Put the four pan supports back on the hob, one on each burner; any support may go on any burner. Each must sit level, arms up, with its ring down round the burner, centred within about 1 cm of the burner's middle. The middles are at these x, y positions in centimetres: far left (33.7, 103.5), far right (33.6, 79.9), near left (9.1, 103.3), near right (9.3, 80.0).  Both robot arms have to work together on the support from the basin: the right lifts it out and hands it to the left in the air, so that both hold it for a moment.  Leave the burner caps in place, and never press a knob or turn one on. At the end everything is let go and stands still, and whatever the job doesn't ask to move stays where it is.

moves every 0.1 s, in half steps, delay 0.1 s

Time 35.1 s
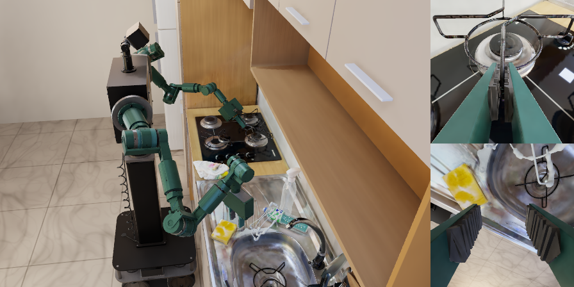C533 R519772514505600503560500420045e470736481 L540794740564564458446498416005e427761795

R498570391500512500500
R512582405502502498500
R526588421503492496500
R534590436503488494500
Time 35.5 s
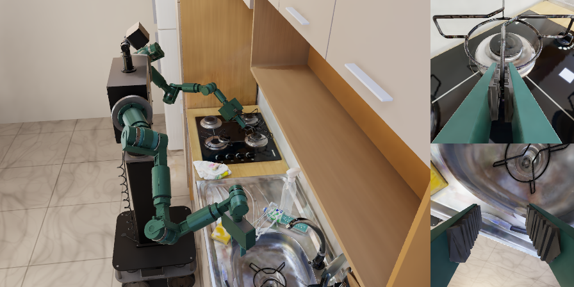C533 R523789493507600504559499420045e457741478 L540794740564564458446498416005e427761795

R538586447505486495500
R545582458505482493500
R550586463507478493500
R543570472507482495500
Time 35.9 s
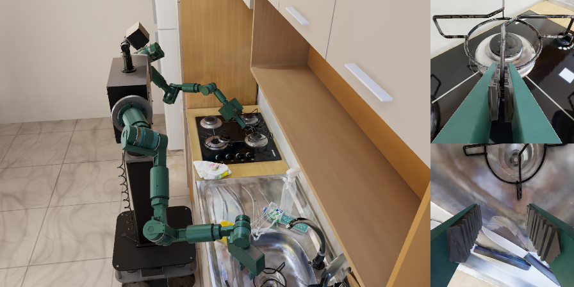C533 R532808483510599510571500429045e455742478 L540794740564564458446498416005e427761795

R534550479505488495500
R518526491503494496500
R506506499
hold
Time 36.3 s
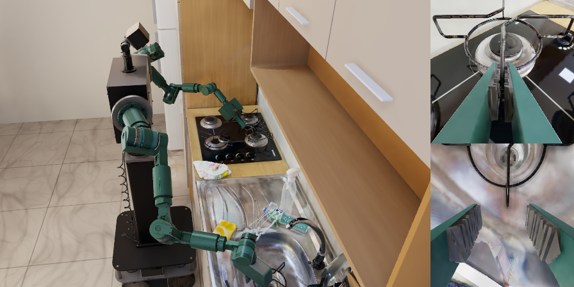C533 R536814480512598512574499433045e458742480 L540794740564564458446498416005e427761795

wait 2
R504518499 L500514498498500498495
R509536497 L499528496499500496496
R510546500 L497530495499500496496
R512548500 L497524495
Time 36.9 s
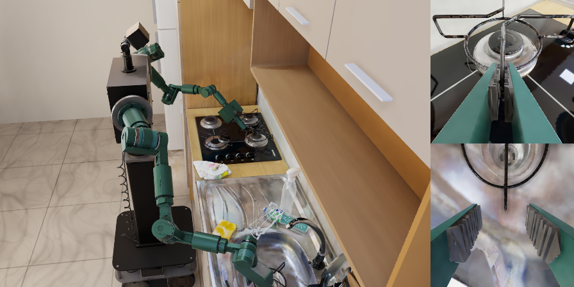C533 R538820480512598512574499433045e460743481 L540798740566562457446499416005e425762794

R510540501 L498518498
R508532503 L498514498
R503528505 L498512498
R503526505 L498512498
